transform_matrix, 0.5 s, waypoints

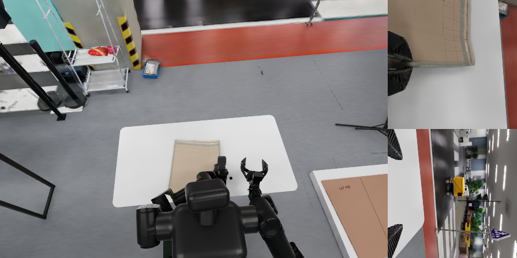R 410 -345 173, 97 -23 -10, -23 -97 2, 94. L 415 -140 58, 69 -10 -72, -14 -99 1, 9. Camera -138 39 1428, 53 -2 -85, -7 -100 -2
right matrix: 0.098 -0.234 0.967 0.410 -0.008 -0.972 -0.235 -0.345 0.995 0.015 -0.097 0.173; gripper: 0.094
left matrix: 0.714 -0.141 0.686 0.415 -0.096 -0.990 -0.104 -0.140 0.693 0.008 -0.720 0.058; gripper: 0.009

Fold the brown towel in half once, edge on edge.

right matrix: 0.098 -0.235 0.967 0.410 -0.008 -0.972 -0.235 -0.345 0.995 0.015 -0.097 0.172
left matrix: 0.727 -0.136 0.673 0.432 0.105 -0.947 -0.304 -0.065 0.679 0.291 -0.674 0.161; gripper: 0.000
